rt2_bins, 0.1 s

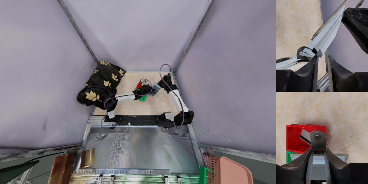R 346 -239 247, 78 4 -62, -35 -80 -49, 20. L 281 -177 215, 64 -69 -35, -9 -52 85, 16. Camera -165 -26 972, 49 3 -87, 0 -100 -4

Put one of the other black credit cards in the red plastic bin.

0 128 128 128 128 128 128 255 128 128 128 128 128 128 209
